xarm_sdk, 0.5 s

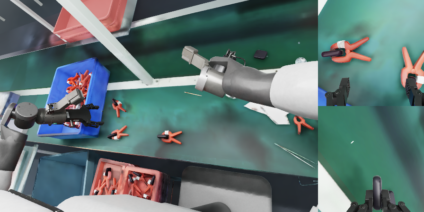R 568 -97 87, 72 -1 -69, 62 -45 65, 11. L 338 410 124, 31 -31 -90, -84 -54 -10, 72. Camera 154 -202 710, 31 47 -83, 16 -88 -44
right.set_servo_cartesian([567.8, -96.8, 86.8, 137.1, -18.7, 70.5])
right.set_gripper_position(125)
left.set_servo_cartesian([337.8, 410.4, 123.8, -173.4, -25.2, -60.1])
left.set_gripper_position(845)

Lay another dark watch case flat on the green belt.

right.set_servo_cartesian([616.1, -127.7, 76.4, 128.5, -6.8, 83.1])
right.set_gripper_position(0)
left.set_servo_cartesian([281.4, 372.5, 73.0, -179.9, -25.3, -63.6])
left.set_gripper_position(847)
